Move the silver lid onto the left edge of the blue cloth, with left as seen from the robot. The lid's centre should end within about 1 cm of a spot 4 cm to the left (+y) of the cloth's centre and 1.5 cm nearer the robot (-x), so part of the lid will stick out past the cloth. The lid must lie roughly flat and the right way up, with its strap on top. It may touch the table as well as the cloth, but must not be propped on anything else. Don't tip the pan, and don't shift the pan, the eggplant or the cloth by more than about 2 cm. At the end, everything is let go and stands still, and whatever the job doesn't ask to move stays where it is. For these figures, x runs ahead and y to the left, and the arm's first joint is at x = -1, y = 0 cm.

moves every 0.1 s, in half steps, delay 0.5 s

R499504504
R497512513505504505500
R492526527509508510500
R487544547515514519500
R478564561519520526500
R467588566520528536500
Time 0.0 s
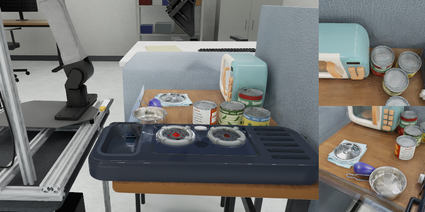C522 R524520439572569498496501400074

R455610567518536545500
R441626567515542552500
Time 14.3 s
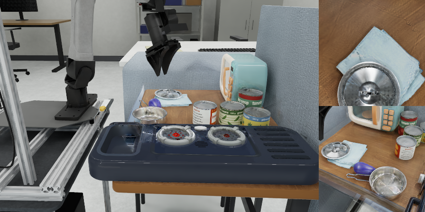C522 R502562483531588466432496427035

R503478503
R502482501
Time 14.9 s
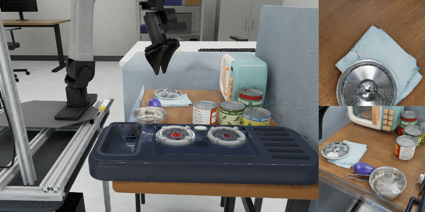C522 R502560483532588466431497428035

hold
hold
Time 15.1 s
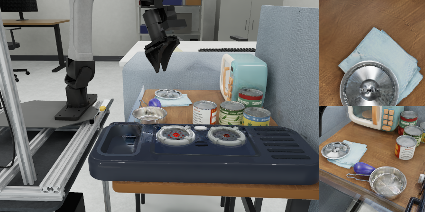C522 R502559483533588467431498427035

hold
hold
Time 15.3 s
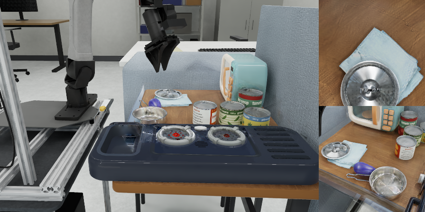C522 R502558483533588467431498428035

hold
hold
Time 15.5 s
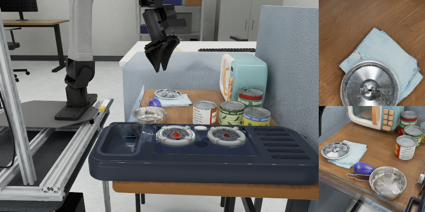C522 R502558483533588467431498428035

hold
hold
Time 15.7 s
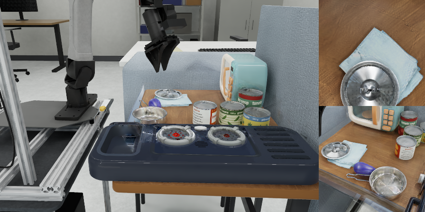C522 R502558483533588467431498428035

hold
hold
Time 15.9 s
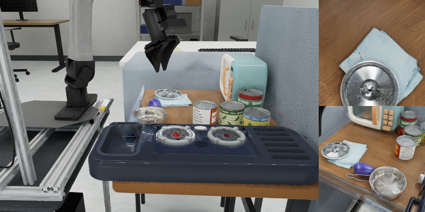C522 R502558483533588467431498428035

done
